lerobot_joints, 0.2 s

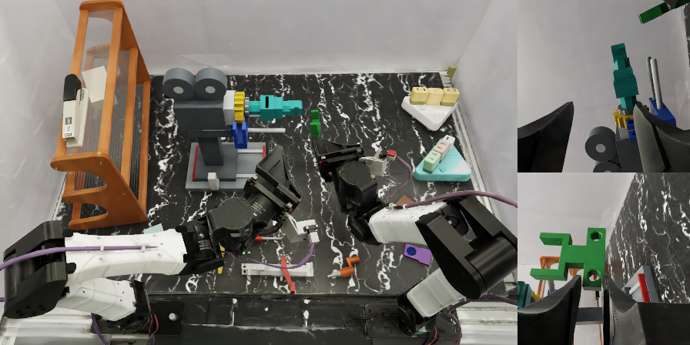R joints 33 89 26 55 26 84, 376 -114 152, 99 12 -12, -10 -18 -98, 20. L joints -69 74 40 32 -34 103, 247 -9 276, 81 -59 -4, 11 21 -97, 58. Camera -172 -4 921, 52 4 -85, 2 -100 -4
{"right_j1.pos": 32.7, "right_j2.pos": 88.7, "right_j3.pos": 26.5, "right_j4.pos": 54.5, "right_j5.pos": 25.7, "right_j6.pos": 83.6, "right_grip.pos": 23, "left_j1.pos": -69.1, "left_j2.pos": 73.6, "left_j3.pos": 39.9, "left_j4.pos": 31.9, "left_j5.pos": -33.6, "left_j6.pos": 102.6, "left_grip.pos": 66}

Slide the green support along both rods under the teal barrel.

{"right_j1.pos": 32.4, "right_j2.pos": 86.1, "right_j3.pos": 26.2, "right_j4.pos": 57.7, "right_j5.pos": 20.9, "right_j6.pos": 88.0, "right_grip.pos": 0, "left_j1.pos": -69.1, "left_j2.pos": 73.6, "left_j3.pos": 39.9, "left_j4.pos": 31.9, "left_j5.pos": -33.6, "left_j6.pos": 102.7, "left_grip.pos": 66}
